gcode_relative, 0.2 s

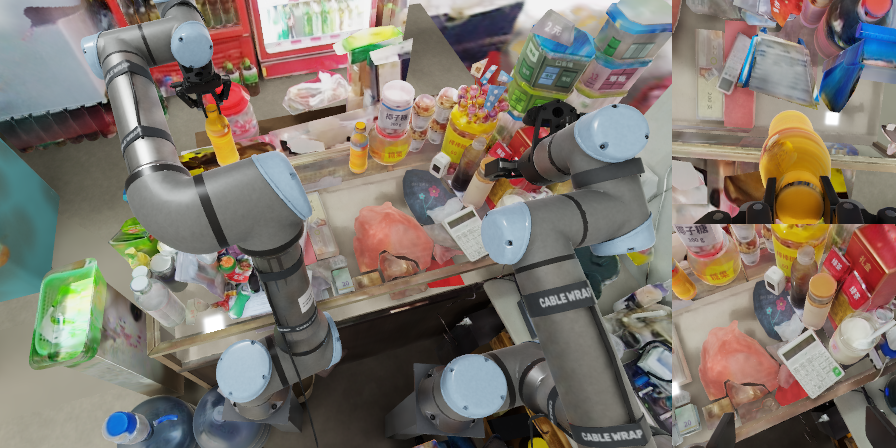R 375 -299 463, 46 -1 -89, -3 -100 0, 88. L 617 410 379, 0 0 -100, -41 91 0, 33. Camera -151 43 1097, 52 2 -85, 6 -100 1

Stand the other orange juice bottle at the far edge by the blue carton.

T2 G91 G1 X1.6 Y0.6 Z-2.8 A0.0 B0.1 C1.1 S0.0
